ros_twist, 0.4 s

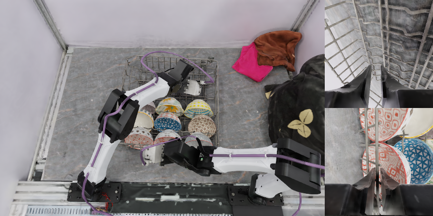R 166 36 90, 46 62 -64, 84 -7 54, 11. L 494 12 69, 61 -16 -78, -76 16 -63, 15. Camera -143 26 978, 48 2 -88, 2 -100 -2

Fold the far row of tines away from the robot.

right_twist: {linear: {x: 0.000, y: 0.000, z: 0.000}, angular: {x: 0.00, y: 0.00, z: 0.00}}
right_gripper: {position: 0.000}
left_twist: {linear: {x: 0.001, y: 0.002, z: -0.004}, angular: {x: 0.00, y: 0.01, z: 0.00}}
left_gripper: {position: 0.014}
